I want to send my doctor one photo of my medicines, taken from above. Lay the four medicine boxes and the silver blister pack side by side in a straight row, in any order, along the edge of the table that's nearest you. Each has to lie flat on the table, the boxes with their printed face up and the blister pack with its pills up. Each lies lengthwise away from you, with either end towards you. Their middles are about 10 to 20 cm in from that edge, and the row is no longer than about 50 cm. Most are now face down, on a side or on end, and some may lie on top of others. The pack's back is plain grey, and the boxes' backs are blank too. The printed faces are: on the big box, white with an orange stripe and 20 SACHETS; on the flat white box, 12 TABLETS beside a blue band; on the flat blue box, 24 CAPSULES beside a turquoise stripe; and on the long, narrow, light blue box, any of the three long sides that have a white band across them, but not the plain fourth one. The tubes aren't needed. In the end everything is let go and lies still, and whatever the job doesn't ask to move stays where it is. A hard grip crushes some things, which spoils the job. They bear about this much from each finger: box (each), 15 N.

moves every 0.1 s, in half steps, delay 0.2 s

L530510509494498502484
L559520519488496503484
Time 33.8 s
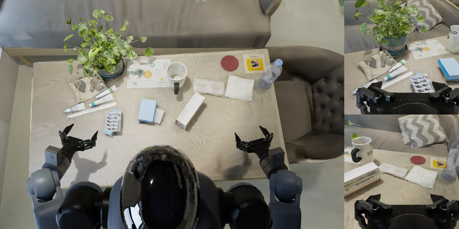C572 R574777328477558578596499529103e576731179 L413777328523556580596500473104e426744183

L599520530482498503488e303414515
L615526535478496503500e176370584
L641560522464496506500e157394687
L667582515454494508500e213460785
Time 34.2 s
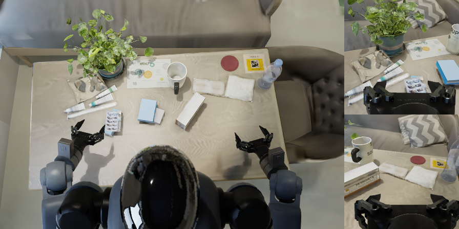C572 R574777328477558578596500529103e576731179 L424777335519559578597500477088e412743190

L676598506443492513500e292522851
L670614496437492523500e372554897
L651620487434494533500e457576880
L631616486436498541500e528584850
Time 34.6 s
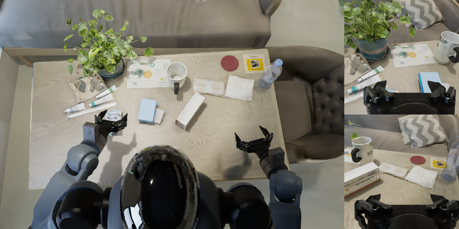C572 R574777328477558578596500529103e576731179 L450780346522565573597487482088e385744217

L596602492448502542500e545558784
L572580507464508536500e546530720
L535542516485508523500e529506623
L503510514500502508500
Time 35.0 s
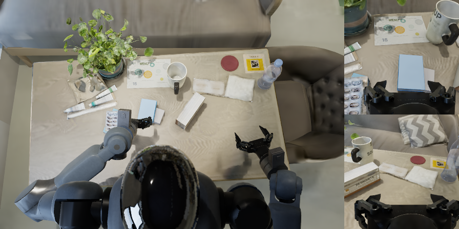C572 R574777328477558578596500529103e576731179 L469797344510586550599497486088e385754254

L496502502
hold
hold
L499522512500498500495
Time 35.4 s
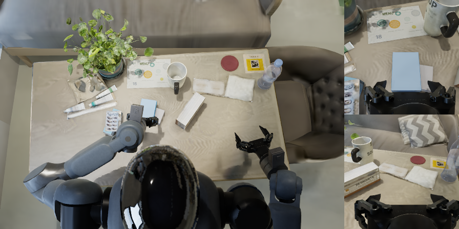C572 R574777328477558578596500529103e576731179 L470798346508586550599500484088e388755266

L503542524500498500495
L503546520498500500494e491484528
L501538516498500500494e482474535
L495524516500500502494
L502518510500500500495
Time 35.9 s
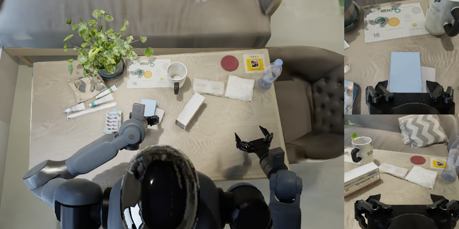C572 R574777328477558578596500529103e576731179 L470806350508586550599500485081e387754268

L502510506500500500494e491486520
L502504502500500500494e491486520
L498500502500500500494
L502502498498500500494
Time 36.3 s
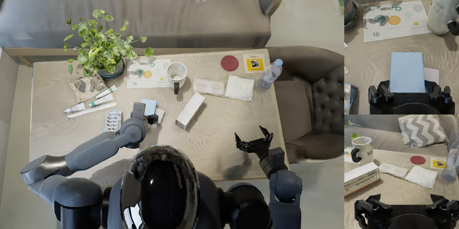C572 R574777328477558578596500529103e576731179 L470808352507586550599500485073e386751271

L500500498500500500494
L500500500500500500494
L502502498500500500495
L502500498500500500507
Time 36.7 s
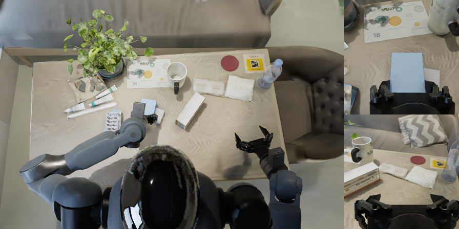C572 R574777328477558578596500529103e576731179 L470808352507586550599500485071e386751272

L502488500
L500476500
L502458502e484472533
L502450504e482462543
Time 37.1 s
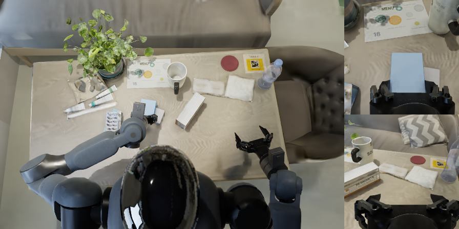C572 R574777328477558578596500529103e576731179 L470806351507587550599500486071e385749274

L500452508
L502462504
L500478502e491480520
L500488504e491482516
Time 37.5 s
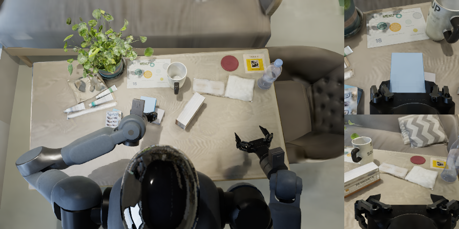C572 R574777328477558578596500529103e576731179 L470798351507587550599500486071e383745279

hold
hold
hold
R474498503495498512495 L502492494499500486500
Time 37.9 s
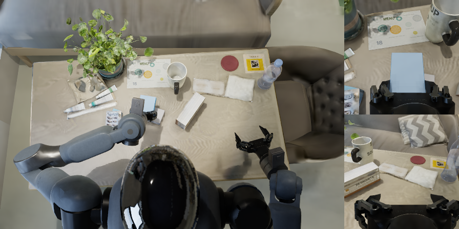C572 R574777328477558578596500529103e577732180 L470797352507586550599500485071e380741279

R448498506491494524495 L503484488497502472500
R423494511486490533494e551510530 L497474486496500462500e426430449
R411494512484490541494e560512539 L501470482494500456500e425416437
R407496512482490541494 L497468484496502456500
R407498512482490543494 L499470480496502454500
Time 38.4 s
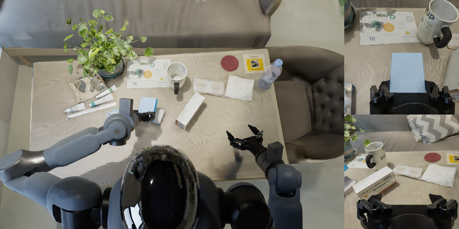C572 R559776329458557570591526533096e585733185 L472792349532583547595472485071e370731270

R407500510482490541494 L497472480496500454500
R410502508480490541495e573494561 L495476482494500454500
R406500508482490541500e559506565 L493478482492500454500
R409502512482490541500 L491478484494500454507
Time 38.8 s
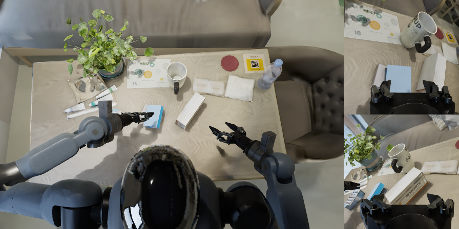C572 R538774331436548559574559533089e598734196 L474785344561566543578439484068e360714257

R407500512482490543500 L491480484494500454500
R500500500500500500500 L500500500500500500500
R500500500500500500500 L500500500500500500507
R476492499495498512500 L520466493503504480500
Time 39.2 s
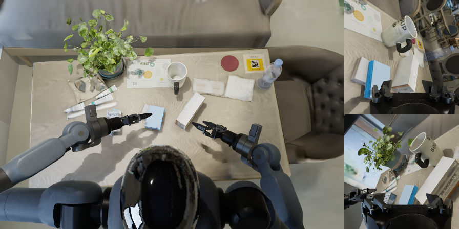C572 R526774332425539553560574530088e604738206 L472784342573555541564424487066e357706251

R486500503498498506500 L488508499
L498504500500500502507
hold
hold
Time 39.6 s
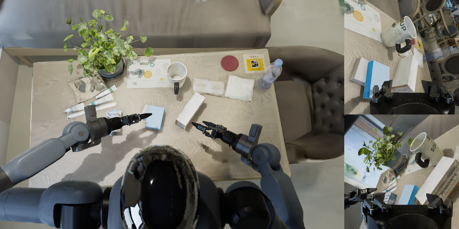C572 R523773332422536551556577530088e604738206 L475779341578548541557419485063e357706251

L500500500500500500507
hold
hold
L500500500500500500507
